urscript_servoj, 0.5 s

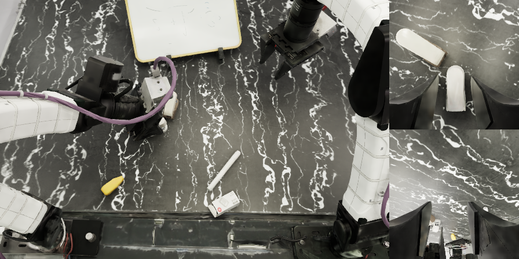R joints 14 123 112 -77 -1 67, 389 -177 110, 3 1 -100, -80 -59 -3, 50. L joints -24 86 34 3 34 33, 268 101 39, 28 -73 -62, -94 -34 -2, 44. Camera -108 7 707, 47 0 -88, 2 -100 1
servoj([0.2363, 2.1425, 1.9489, -1.3510, -0.0160, 1.1768]) # right
rq_move(113) # right
servoj([-0.4125, 1.5005, 0.5946, 0.0588, 0.6015, 0.5773]) # left
rq_move(129) # left

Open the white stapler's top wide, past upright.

servoj([0.2363, 2.1425, 1.9489, -1.3480, -0.0160, 1.1768]) # right
rq_move(112) # right
servoj([-0.4111, 1.5243, 0.5823, 0.0731, 0.5907, 0.5769]) # left
